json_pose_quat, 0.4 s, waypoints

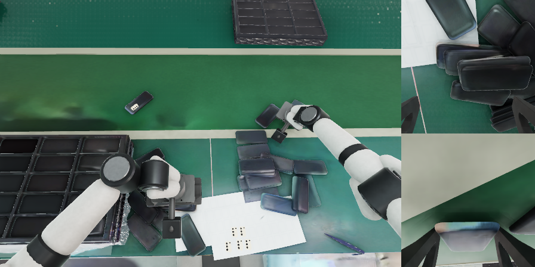R 619 -262 13, 40 -32 -86, 63 78 0, 53. L 302 180 139, -3 0 -100, 1 100 0, 90. Camera 187 128 754, 45 -3 -89, -4 -100 2
{"right": {"position": [0.619, -0.262, 0.013], "rotation": [0.252, 0.323, 0.908, -0.088], "gripper": 0.053}, "left": {"position": [0.302, 0.180, 0.139], "rotation": [0.013, -0.007, -1.000, 0.001], "gripper": 0.090}}

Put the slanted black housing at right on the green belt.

{"right": {"position": [0.619, -0.262, 0.015], "rotation": [0.252, 0.324, 0.908, -0.087], "gripper": 0.070}, "left": {"gripper": 0.089}}
